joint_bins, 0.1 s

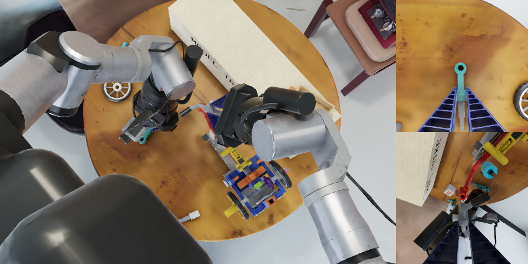R joints -72 -28 75 -80 -90 50 28, 332 103 277, -7 48 -88, -87 -45 -18, 17. L joints -43 25 -69 -38 78 62 -117, 224 211 35, -41 -7 -91, -15 99 0, 18. Camera 166 -33 1312, 11 12 -99, 74 -67 0

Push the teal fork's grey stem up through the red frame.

128 128 128 128 128 128 128 0 128 126 128 132 129 127 131 42
